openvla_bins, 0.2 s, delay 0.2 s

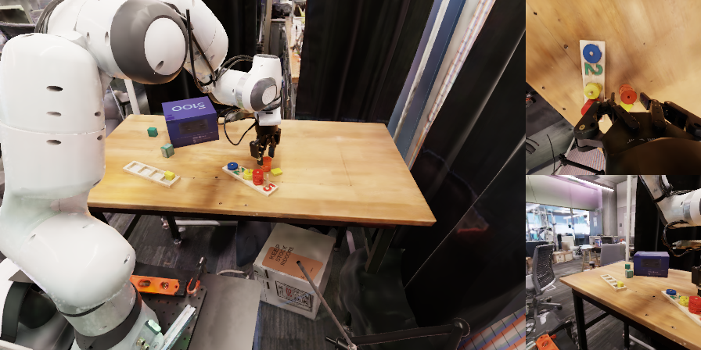R 11 -55 967, -1 80 61, 62 -47 63, 56. Camera 603, 0 -78 -62

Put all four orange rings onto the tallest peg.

128 132 131 128 128 128 172
